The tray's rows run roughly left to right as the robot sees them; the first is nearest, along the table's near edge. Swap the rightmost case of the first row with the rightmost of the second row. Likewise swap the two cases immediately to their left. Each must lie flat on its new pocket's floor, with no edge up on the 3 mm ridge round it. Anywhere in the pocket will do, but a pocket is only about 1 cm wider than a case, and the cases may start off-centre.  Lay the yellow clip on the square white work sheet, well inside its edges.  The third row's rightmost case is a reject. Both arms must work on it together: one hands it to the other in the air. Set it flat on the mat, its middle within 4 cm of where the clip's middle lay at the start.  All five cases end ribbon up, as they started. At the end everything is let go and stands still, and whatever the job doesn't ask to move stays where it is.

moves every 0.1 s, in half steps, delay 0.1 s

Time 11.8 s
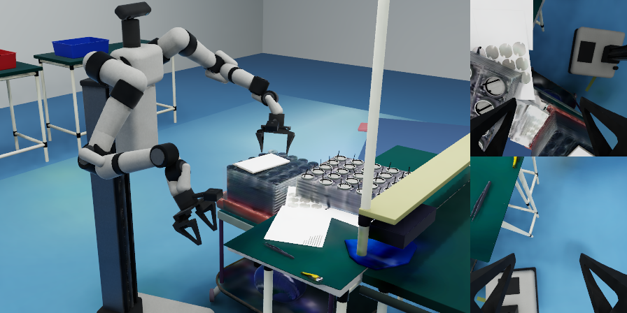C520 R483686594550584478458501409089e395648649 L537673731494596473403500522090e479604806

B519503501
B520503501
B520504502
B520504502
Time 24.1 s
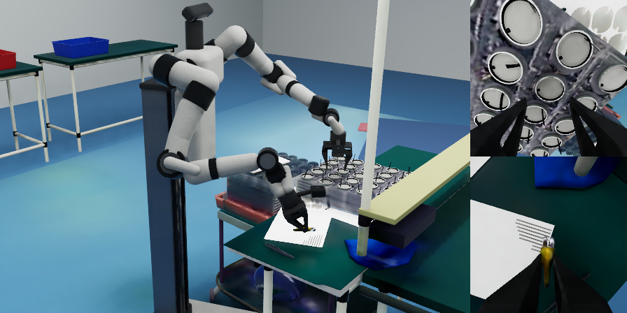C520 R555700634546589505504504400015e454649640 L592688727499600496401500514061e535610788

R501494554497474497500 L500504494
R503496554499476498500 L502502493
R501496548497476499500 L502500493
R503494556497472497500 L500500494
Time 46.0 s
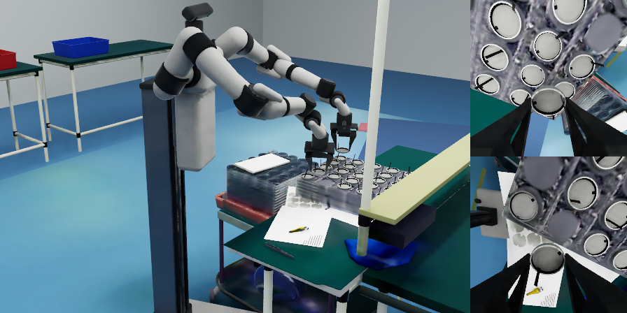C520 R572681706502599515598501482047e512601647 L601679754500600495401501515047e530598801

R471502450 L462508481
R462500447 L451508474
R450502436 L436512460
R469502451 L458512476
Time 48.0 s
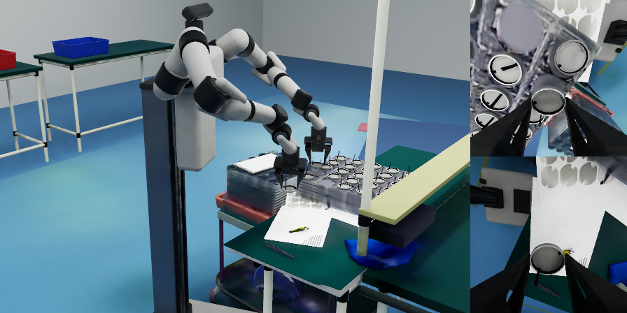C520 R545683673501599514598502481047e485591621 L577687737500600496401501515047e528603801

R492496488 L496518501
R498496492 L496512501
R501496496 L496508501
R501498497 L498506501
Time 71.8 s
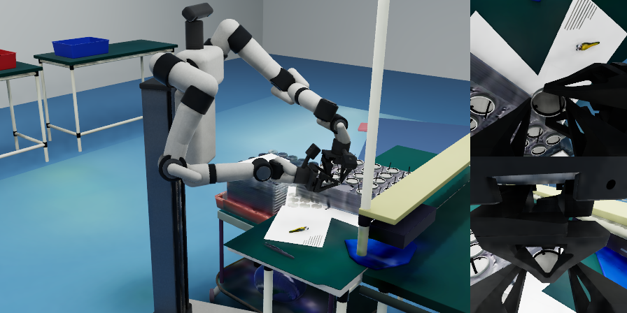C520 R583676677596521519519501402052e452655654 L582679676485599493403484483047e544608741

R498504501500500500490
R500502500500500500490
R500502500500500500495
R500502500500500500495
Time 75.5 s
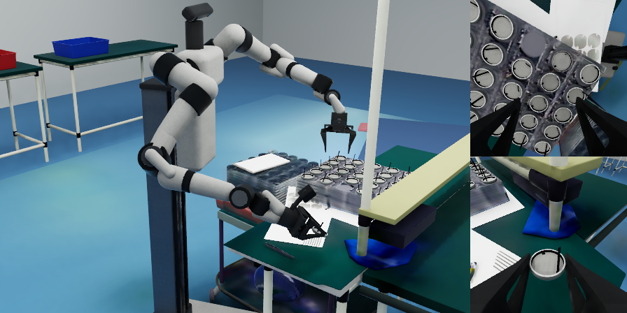C520 R564691613587545520521502402047e442643634 L592671726495597474402500517078e533597797

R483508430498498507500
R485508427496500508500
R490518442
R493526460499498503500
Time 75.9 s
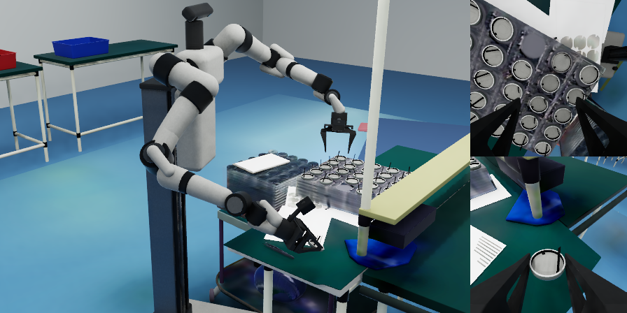C520 R560694599584550519521502402047e445640631 L592670726495596474402500518078e533597797

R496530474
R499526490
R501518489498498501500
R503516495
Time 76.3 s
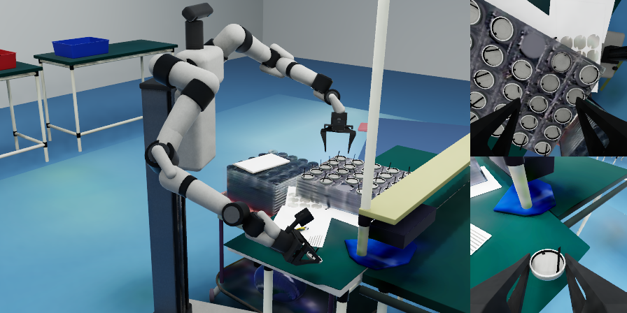C520 R558700593584551519521502402047e448640630 L592670726495596474402500518078e533597797

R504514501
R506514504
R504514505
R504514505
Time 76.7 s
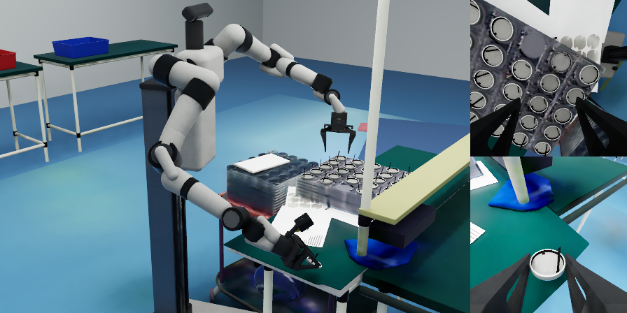C520 R558703591583552519521501402047e451640630 L592670726495596474402500518078e533597797

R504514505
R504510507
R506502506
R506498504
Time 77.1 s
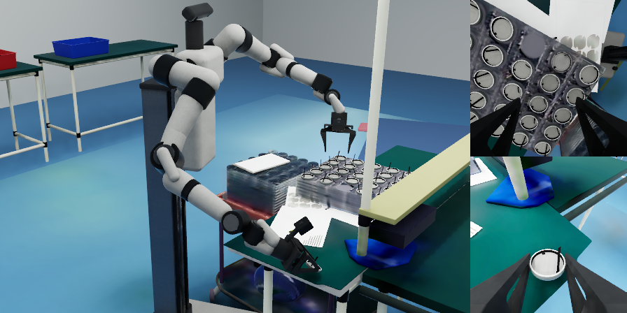C520 R558705592583552519521501402047e452641631 L592670726495596474402500518078e533597797

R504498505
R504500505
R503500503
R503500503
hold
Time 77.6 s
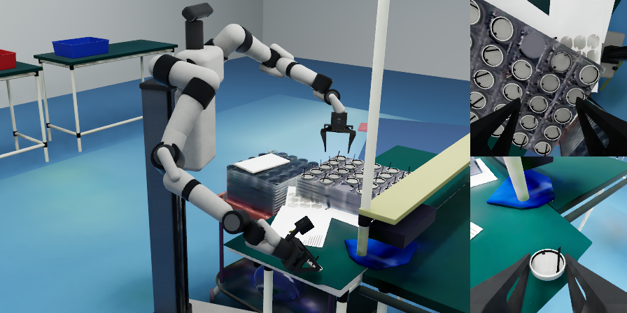C520 R559705592583552519522501402047e452641631 L592670726495596474402500518078e533597797

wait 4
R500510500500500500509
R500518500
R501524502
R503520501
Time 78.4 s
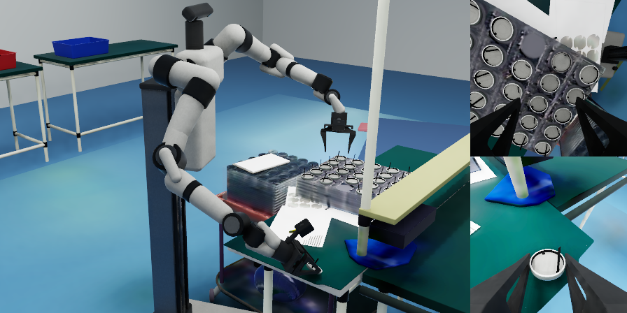C520 R558708592583552519522501402047e454641631 L592670726495596474402500518078e533597797

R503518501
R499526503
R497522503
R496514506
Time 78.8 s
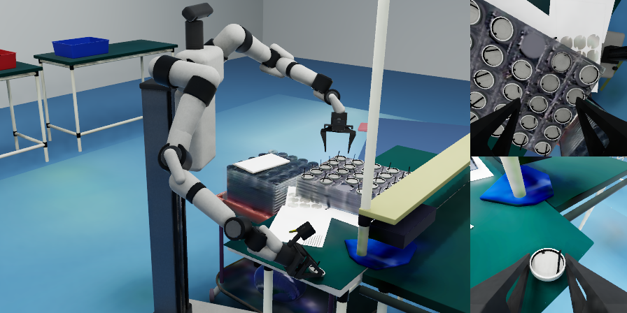C520 R560709591584550519522500402048e457642632 L592670726495596474402500518078e533597797

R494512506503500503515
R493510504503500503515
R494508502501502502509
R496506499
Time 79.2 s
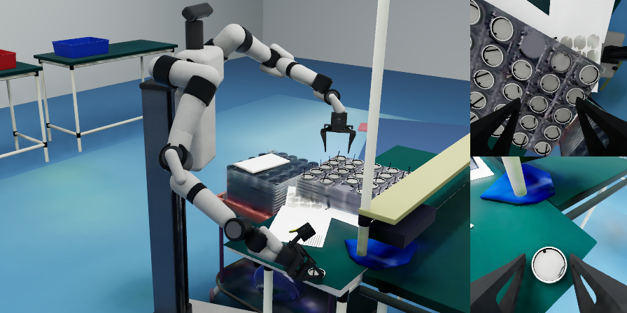C520 R560710592584551520522501403061e458642632 L592670726495596474402500518078e533597797

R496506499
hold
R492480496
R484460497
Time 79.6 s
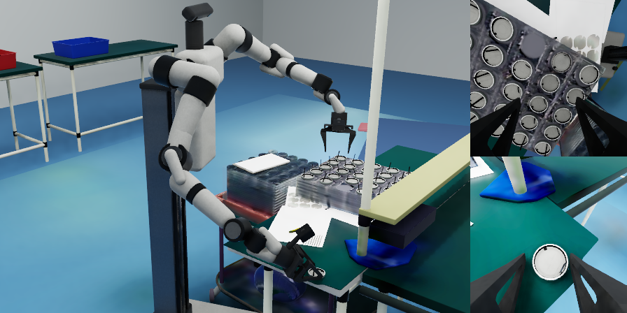C520 R560711593584551520522501402061e456642632 L592670726495596474402500518078e533597797

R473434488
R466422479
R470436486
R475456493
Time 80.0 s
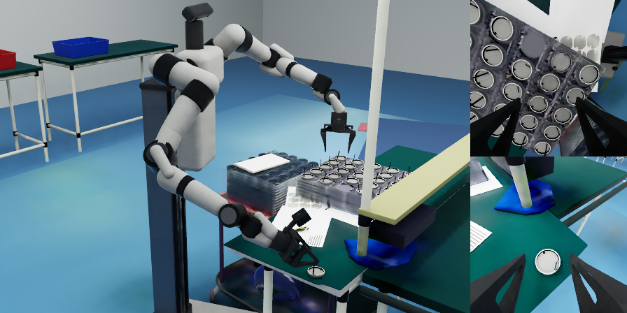C520 R556697592584550520522501402061e446639630 L592670726495596474402500518078e533597797

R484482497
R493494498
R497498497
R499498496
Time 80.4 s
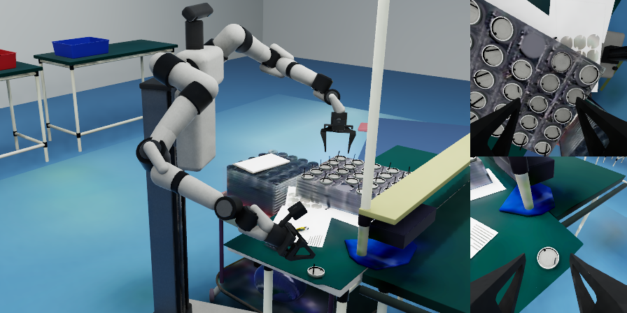C520 R553694592584551520522501403061e442637628 L592670726495596474402500518078e533597797

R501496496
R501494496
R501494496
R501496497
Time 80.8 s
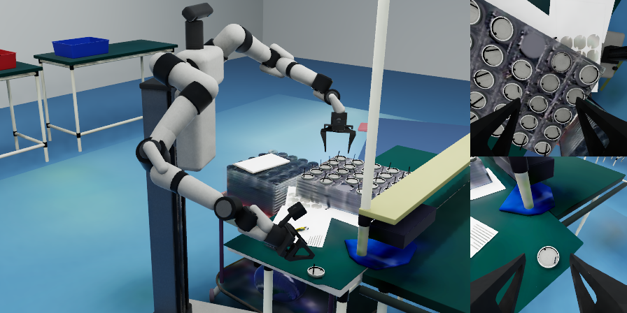C520 R553694591584551519522501402061e442637628 L592670726495596474402500518078e533597797

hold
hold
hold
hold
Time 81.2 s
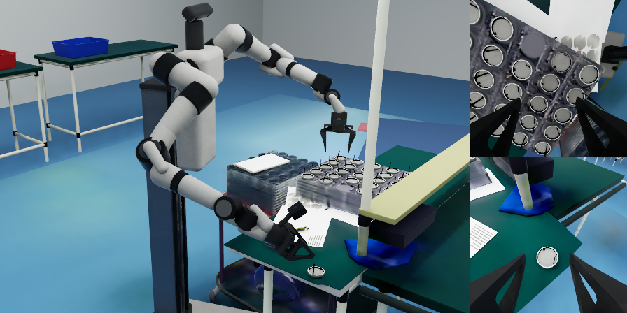C520 R553694591584551519522501402061e442637628 L592670726495596474402500518078e533597797

hold
hold
hold
hold
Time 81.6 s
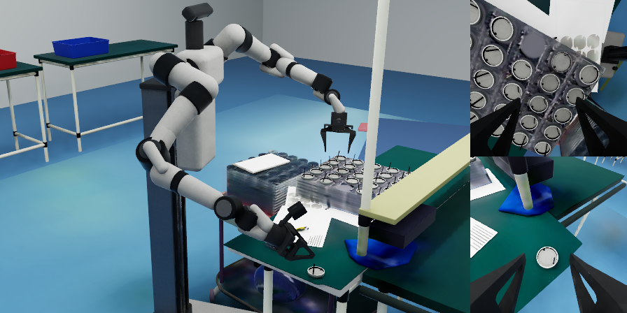C520 R553694591584551519522501402061e442637628 L592670726495596474402500518078e533597797

hold
hold
hold
hold
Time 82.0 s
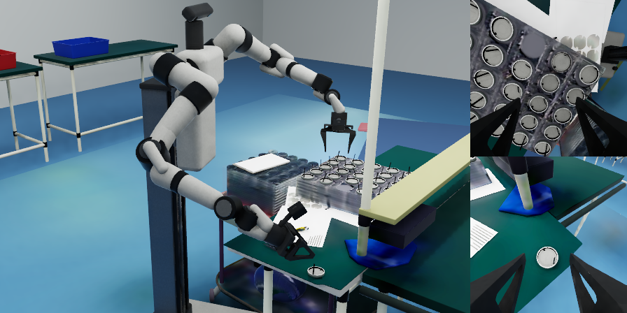C520 R553694591584551519522501402061e442637628 L592670726495596474402500518078e533597797

done
